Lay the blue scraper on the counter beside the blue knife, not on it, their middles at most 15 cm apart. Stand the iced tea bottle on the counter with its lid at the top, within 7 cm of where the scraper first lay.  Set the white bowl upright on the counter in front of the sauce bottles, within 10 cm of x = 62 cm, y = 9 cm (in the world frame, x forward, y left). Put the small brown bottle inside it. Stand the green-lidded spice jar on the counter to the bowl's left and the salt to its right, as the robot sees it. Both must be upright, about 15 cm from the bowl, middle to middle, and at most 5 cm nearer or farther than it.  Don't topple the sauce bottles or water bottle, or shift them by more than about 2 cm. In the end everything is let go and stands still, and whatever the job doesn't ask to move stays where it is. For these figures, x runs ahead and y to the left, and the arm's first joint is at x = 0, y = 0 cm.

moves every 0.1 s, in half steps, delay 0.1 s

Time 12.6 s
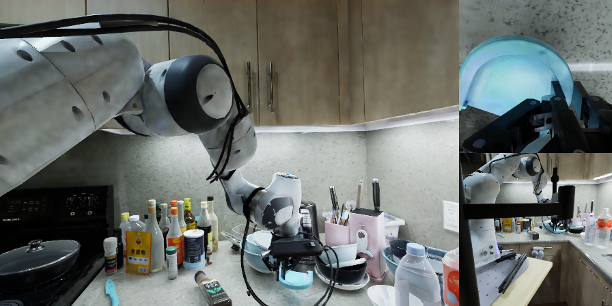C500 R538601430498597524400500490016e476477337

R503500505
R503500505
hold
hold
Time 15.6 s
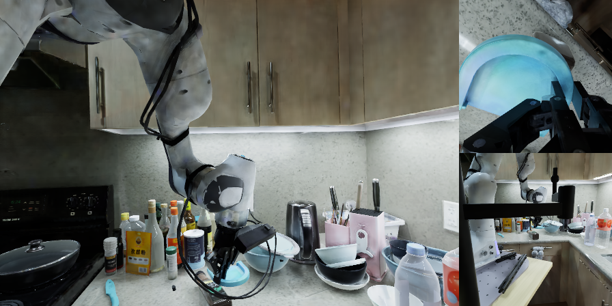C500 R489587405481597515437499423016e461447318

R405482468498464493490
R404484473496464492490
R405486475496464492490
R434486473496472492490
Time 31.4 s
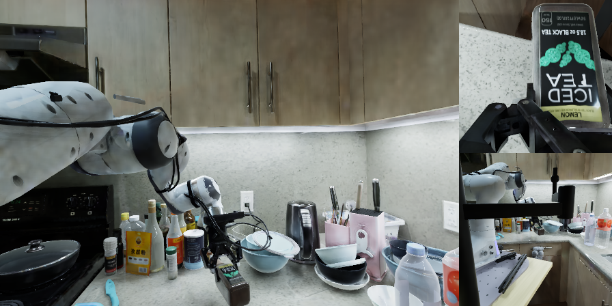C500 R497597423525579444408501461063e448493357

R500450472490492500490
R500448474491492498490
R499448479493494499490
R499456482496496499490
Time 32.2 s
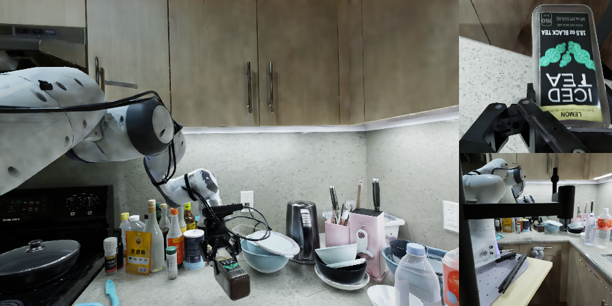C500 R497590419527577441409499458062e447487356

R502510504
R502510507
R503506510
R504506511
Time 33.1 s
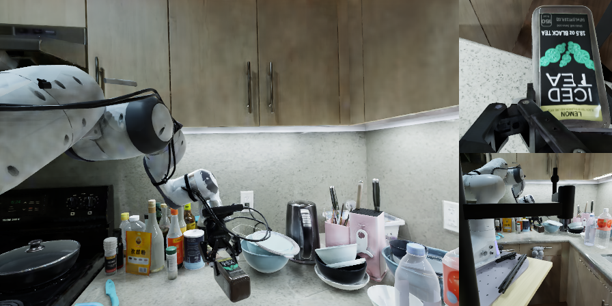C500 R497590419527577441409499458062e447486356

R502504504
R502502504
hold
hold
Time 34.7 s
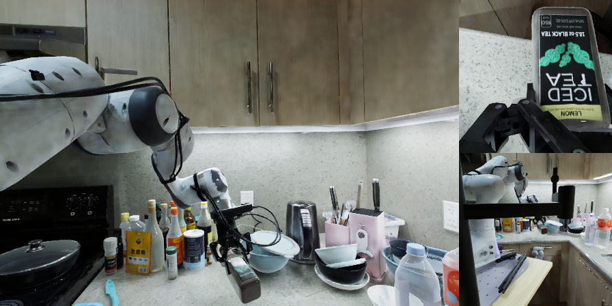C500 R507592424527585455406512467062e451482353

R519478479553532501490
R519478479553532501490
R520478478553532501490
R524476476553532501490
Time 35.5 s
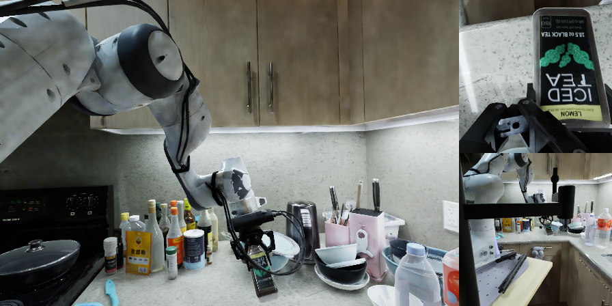C500 R523590425524597494403524502062e457465341

R540470478555532498490
R545468479555532498490
R549466480555532498490
R552466483557532499490
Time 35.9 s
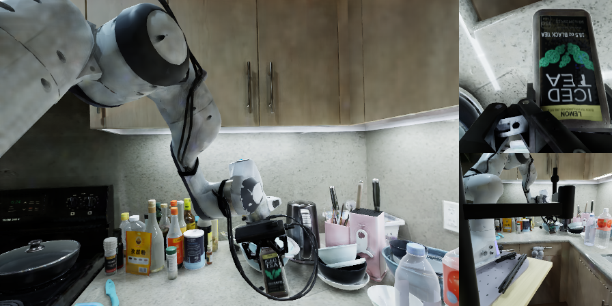C500 R533589424528595515405524522062e460462337

R553466488557532499490
R554468497557532499490
R557472505555532498490
R562480521557532496490
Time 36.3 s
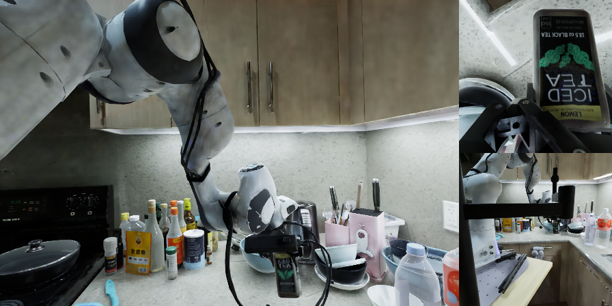C500 R543587423532588534410518540062e467463333

R568488533557534496490
R571496549557534496490
R572500557553532494490
R562498554545526495490
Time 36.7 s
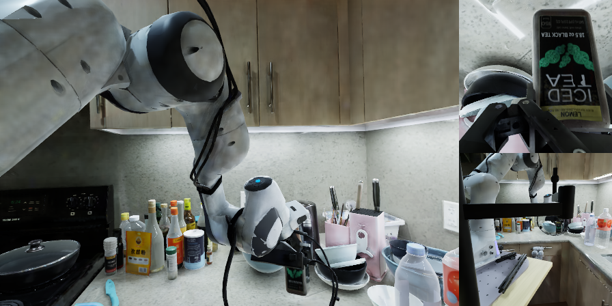C500 R551587426538579547416510553062e474468332

R548508543534520496490
R536514531525516497490
R531514522522512497490
R525510517521512496490
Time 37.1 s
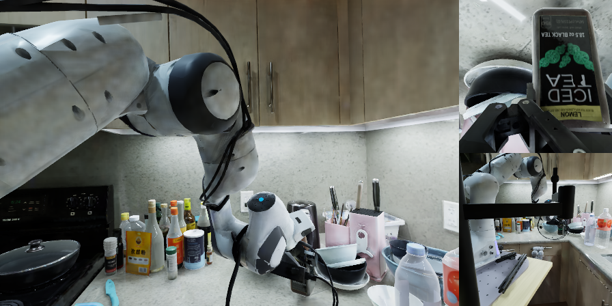C500 R557591432543572554420503560062e479478335

R523506513518510496490
R520496511515510497490
R517492508514508496490
R515490507514508496490
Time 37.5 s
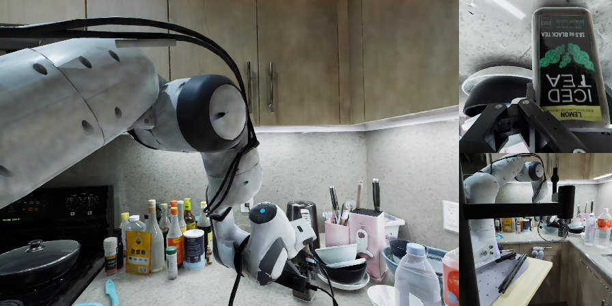C500 R558596433544570556421501562062e481484336

R512494504512508497490
R509500502511508499490
R507502501511506499490
R506502499508506499490
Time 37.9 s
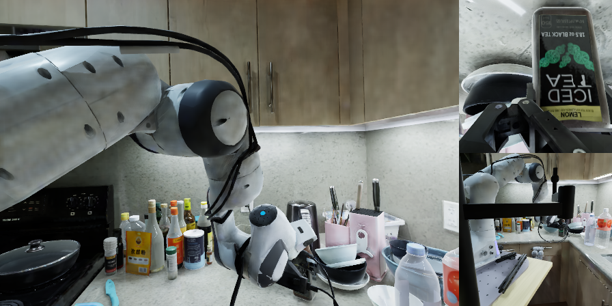C500 R559596434545569557422501562062e482486337

R505502497508506499490
R504502495508506499490
R504500495508506499490
R504500495508506499490
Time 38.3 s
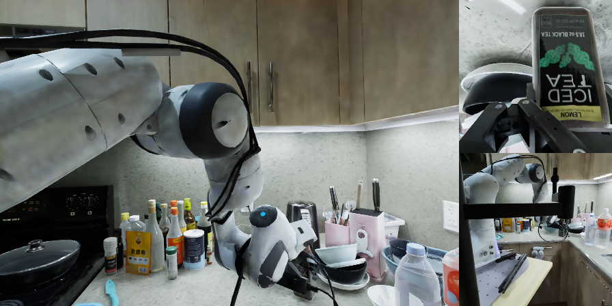C500 R560596435546568557422500562062e482486337

R504500495507506501490
R502500497504504501526
R501500496502502501526
R500500497500502500526
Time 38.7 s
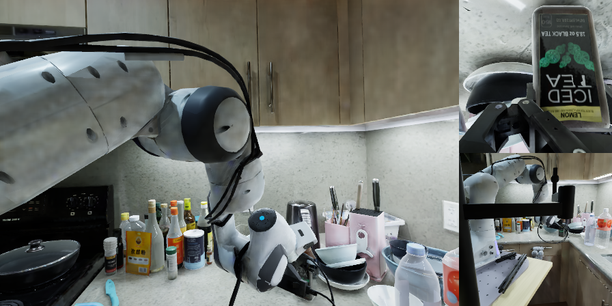C500 R560596435547566558423498564066e483487337

R498504496499500502519
R496506499497500500510
R494506498
R494506498
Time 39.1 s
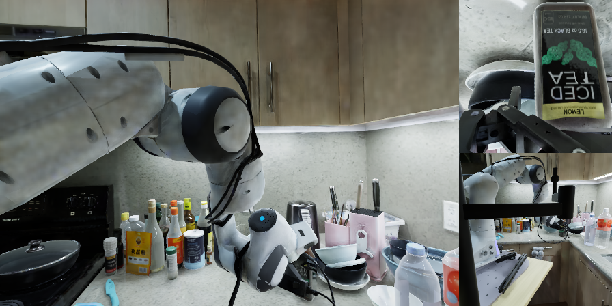C500 R561596434548565559424498565088e483487336

R494506498
R496504499
R497504498
hold
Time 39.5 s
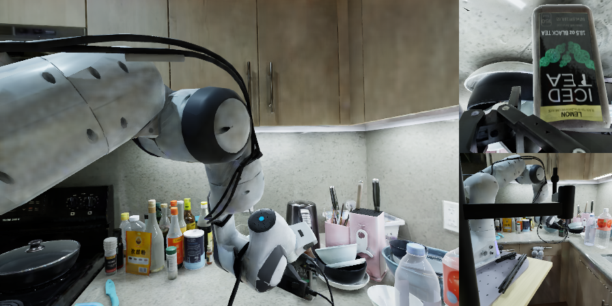C500 R560596435548566559424498565088e483488337

R500502497
R501500496
hold
hold
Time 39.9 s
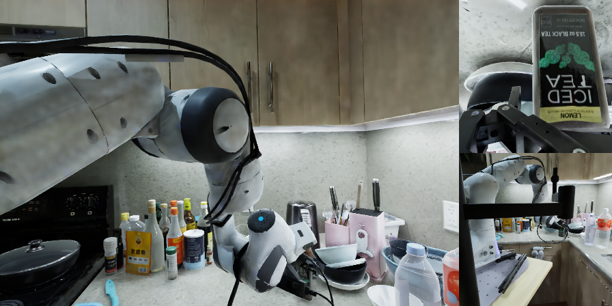C500 R560596434548566558424498565088e482487337

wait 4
R484488482
R467480464
R451468443
R442456428
R437452422
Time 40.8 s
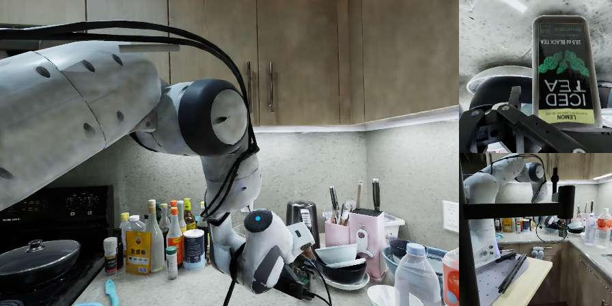C500 R558596432547567558423499564088e482485336

R449454406493500505500
R461460395484500508500
R473464402481500508500
R499474405471498510500
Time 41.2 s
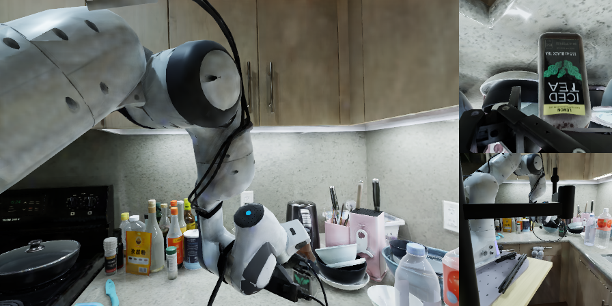C500 R551592420547569554424501565088e479474332

R519482408463498511500
R523484429470498509500
R544482448471498508460
R556486465471496505460
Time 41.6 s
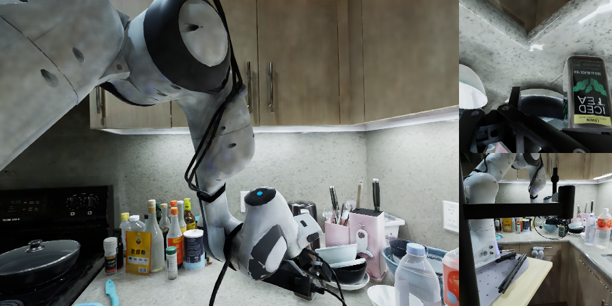C500 R555590407543580542423508564087e476465328

R571488475469496504460
R589486494472496500461
R598488509474496497470
R605492519475494493480
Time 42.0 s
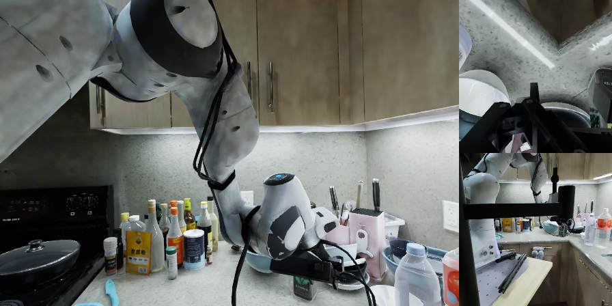C500 R564588400540587529422515561052e474463328

R587504523481494492489
R588520537482494488500
R585530544480494484500
R584532549480496484500
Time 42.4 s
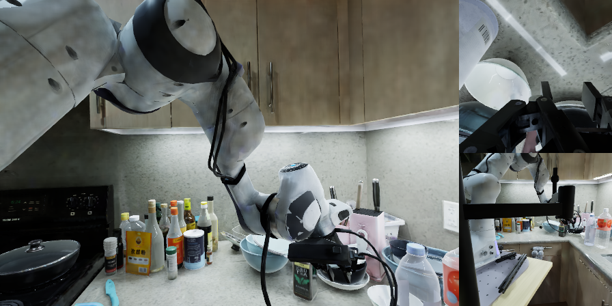C500 R575586401541589521422523558036e473467332

R578530549482498484500
R565526544488498486500
R559524539490500487500
R552524534490500487500
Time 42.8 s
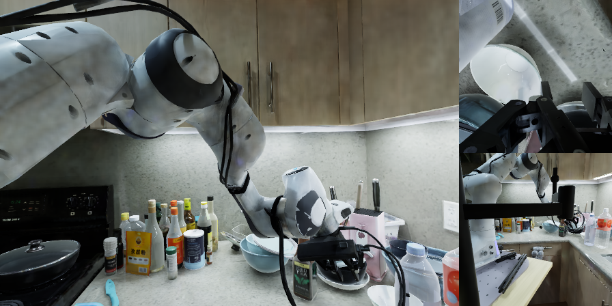C500 R583589406546588514422532554036e474475338

R546522532492500488500
R539520531494500488500
R536520529496502489500
R533520526496502489500
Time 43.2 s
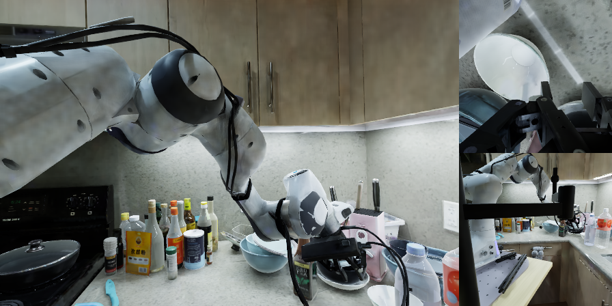C500 R587590408549587511423537552036e474481341

R534518525495502491500
R531518525495502491500
R527516521496502492500
R522514517498502493500
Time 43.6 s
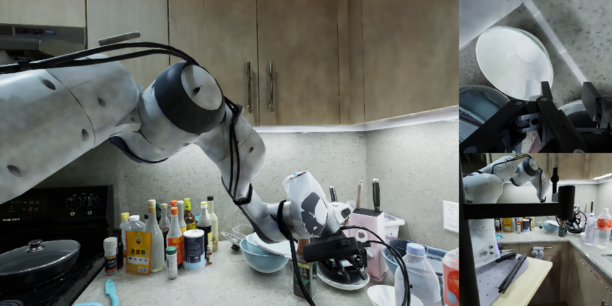C500 R589591410551586509424540551036e474484342

R517514514499502494500
R515512510
R514512508
R514512508
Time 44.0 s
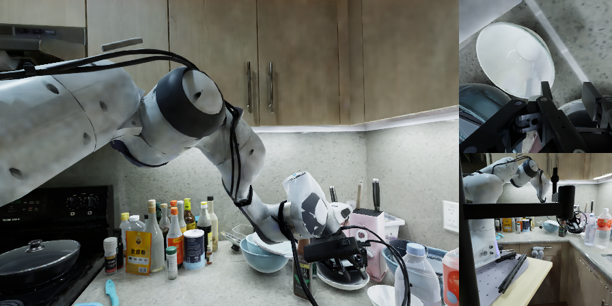C500 R590591411552585508424541551036e474486343

R511512509
R509510507
R508506503
R507500501
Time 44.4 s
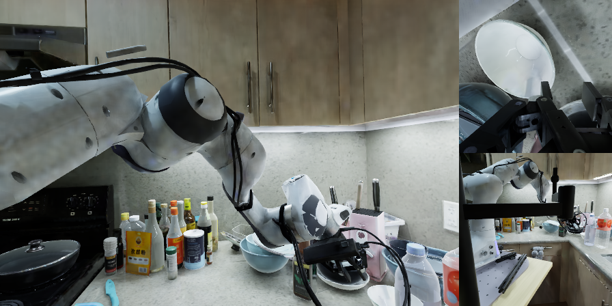C500 R591593412553584508425542551036e475488343

R504498498
R501496498
R496498499
R494500501
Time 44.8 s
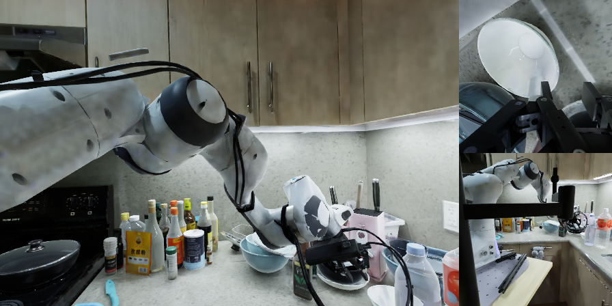C500 R592593412554584508426543552036e476489343

R494500501
R494500501
R494500501
R496500499
R496498499
R497498498
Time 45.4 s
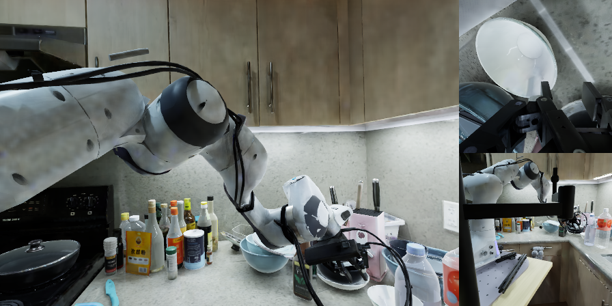C500 R592593412554584508426542552036e476489343

R497498498
R497498498
R497498498
R497498498
R497498498
R513514500
R527530501
R540546504
R553560511
R556568516498496496500
R553572519499494494500
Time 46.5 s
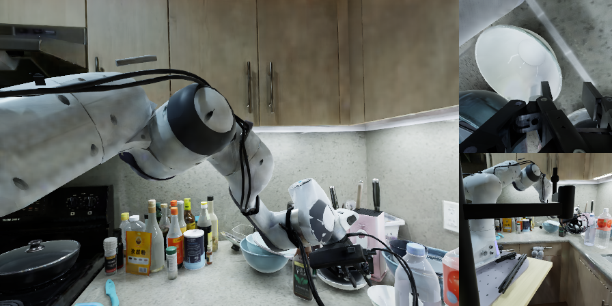C500 R595597411552585507426541553036e479493342

R542566521499494494500
R534558519501494496500
R524540519500494497500
R518526519500494497500
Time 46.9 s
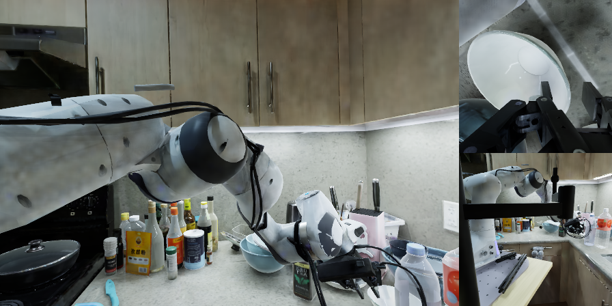C500 R600605411552585507426541553036e483502341

R514516518500494497500
R509512517
R506514515
R504516514
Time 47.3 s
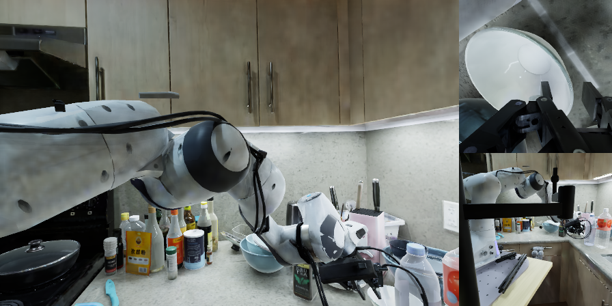C500 R601605411553585507426541553036e484505341

R506514512500496497464
R505510509500498497464
R505502507501500498467
R505496504501500498476
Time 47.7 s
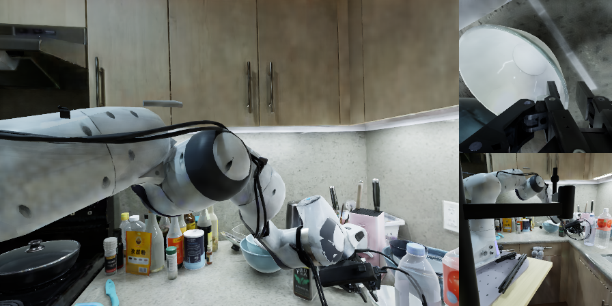C500 R601608413553584508425542551019e484508341

R503494500501500498486
R501494498500502500495
R498496499500500500495
R498496499498500499495
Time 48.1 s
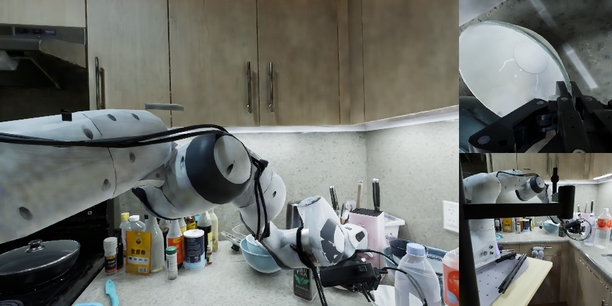C500 R602608413553584508425542551006e484509340

R498496499
R498496499
R497496500
R497498500
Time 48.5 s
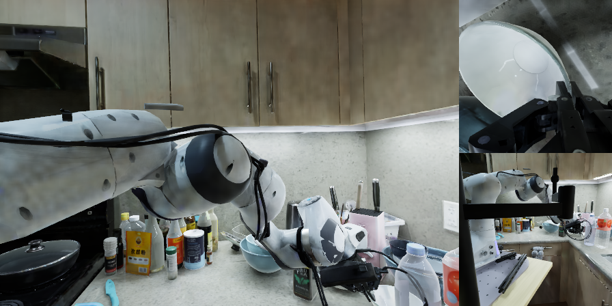C500 R602608413553584508425543551006e484509341

R487492513
R477486525
R469470536
R465452541
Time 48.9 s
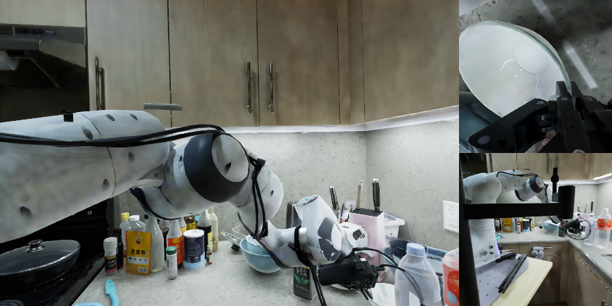C500 R601607414554584508425543550006e483509341

R465420538
R468392534503506502495
R471390523502508504495
R471400510501508506495
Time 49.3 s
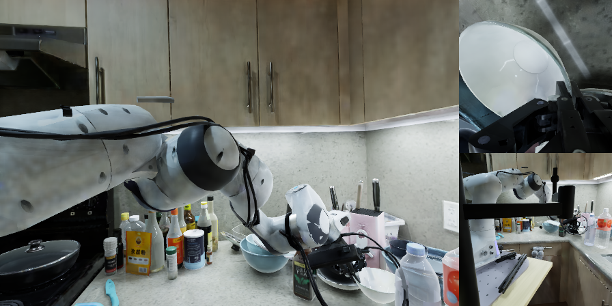C500 R597597423555583510425544549006e480504344

R475436496499508504495
R479468488499506504495
R484492482499506504495
R486500482500506503495
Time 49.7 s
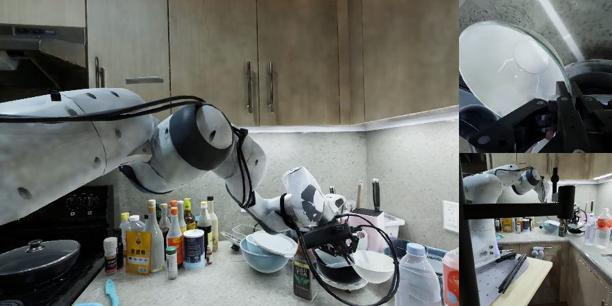C500 R595587426554583509425543550006e477498344

R490500484
R490494487
R492490491
R494490495
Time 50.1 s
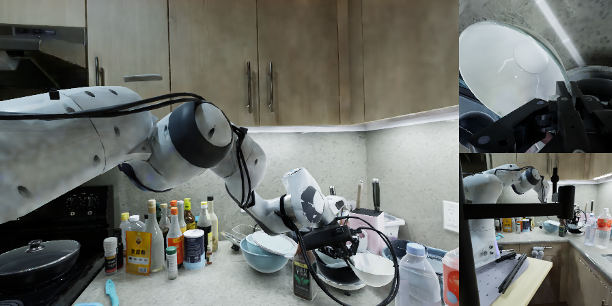C500 R594588424553584508425543551006e477497344

R497492498
hold
hold
R503504502
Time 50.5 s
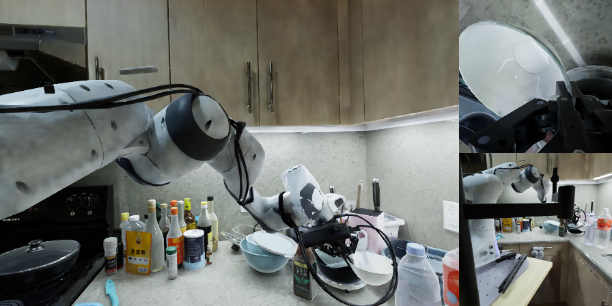C500 R593587423553584507426542552006e476494344

R502504504
R502502504
R502502504
R502502504
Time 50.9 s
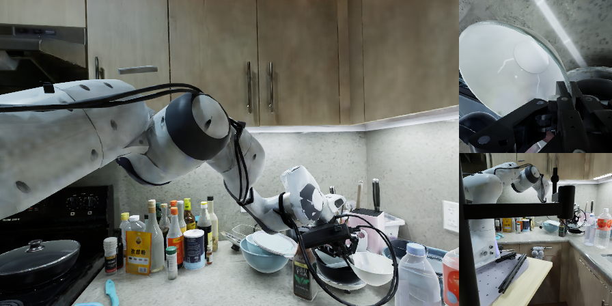C500 R593587423554584508426543552006e476494344

R502502504
R502502504
R503502502
R503502502
R504502501
R504502501
R504502501
R504502501
R504502501
R503502502
R503500502
R502500504
R502500504
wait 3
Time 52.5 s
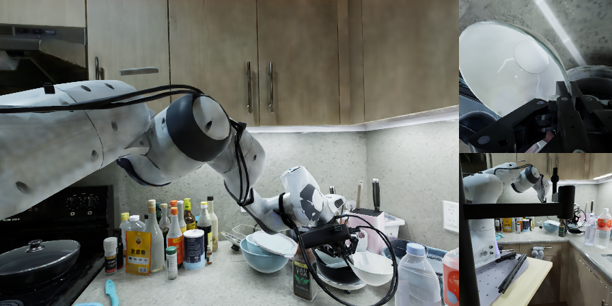C500 R593587424554584508426542552006e477494344

hold
hold
hold
R483488479500492500495
R467476458499484502495
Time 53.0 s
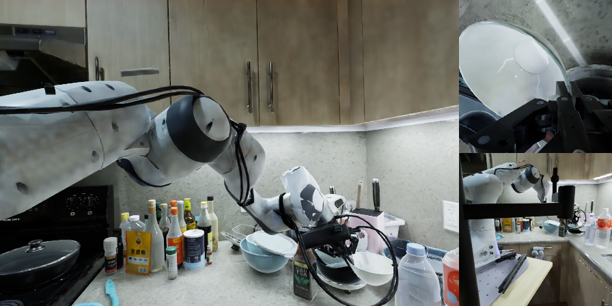C500 R593587424554584508426543552006e477494344

R440474440499476502495
R412472428496470505495
R388470422495466506495
R395474432495472509495
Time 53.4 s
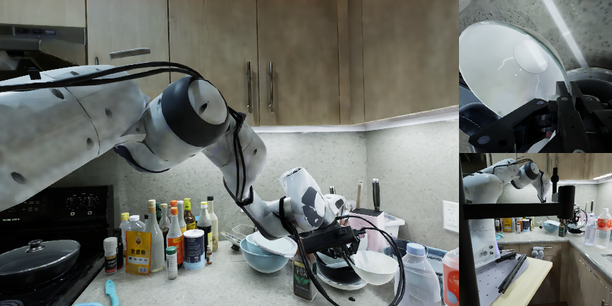C500 R591585420555582515422545544006e475487342

R387478433495472509495
R384480431495468506495
R378482429495464506495
R397484436495472506495
